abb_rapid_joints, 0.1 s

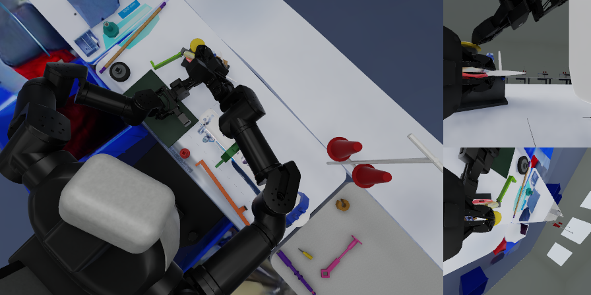R joints 106 -172 -82 -76 -42 11 5, 498 270 189, 30 83 -47, 89 -8 44, 0. L joints -20 50 -75 -97 -23 38 48, 490 216 95, 98 -19 3, 2 -1 -100, 16. Camera 263 -78 1104, 5 5 -100, 71 -70 0
T_ROB_R: MoveAbsJ [105.8,-172.3,-81.7,-76.3,-42.2,11.0,5.1], vmax, fine, tool0;
T_ROB_R: g_MoveTo 0.0;
T_ROB_L: MoveAbsJ [-20.2,50.1,-75.2,-97.0,-22.8,38.2,48.4], vmax, fine, tool0;
T_ROB_L: g_MoveTo 16.3;

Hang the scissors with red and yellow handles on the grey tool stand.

T_ROB_R: g_MoveTo 0.4;
T_ROB_L: MoveAbsJ [-20.7,49.6,-75.2,-95.5,-22.6,37.4,48.3], vmax, fine, tool0;
T_ROB_L: g_MoveTo 0.0;
